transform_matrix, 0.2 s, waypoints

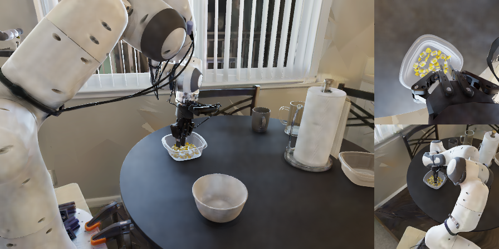R 540 283 59, -20 -7 -98, -92 -32 21, 24. Camera 46 -503 541, 51 76 -39, 83 -56 0
matrix: 0.324 -0.924 -0.204 0.540 -0.946 -0.317 -0.067 0.283 -0.003 0.214 -0.977 0.059; gripper: 0.024

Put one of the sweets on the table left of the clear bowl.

matrix: 0.307 -0.933 -0.188 0.528 -0.952 -0.301 -0.063 0.277 0.002 0.198 -0.980 0.036
